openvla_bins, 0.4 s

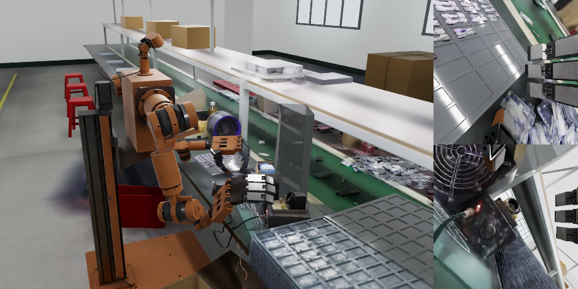R 158 201 1541, 88 19 44, -37 -30 88, 114, tips -129 -30 147, -226 -162 111, -205 -196 107, -177 -222 95. L 88 131 2074, -1 85 52, 77 -33 55, 56, tips -132 58 131, -148 119 127, -125 148 128, -100 173 116. Camera 860, 0 -94 -34

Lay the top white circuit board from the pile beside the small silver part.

128 128 128 128 128 128 255 128 128 128 128 128 128 128 128 128 128 128 128 127 132 129 128 128 128 115 128 128 128 128 128 128 128 128 128 128 128 128
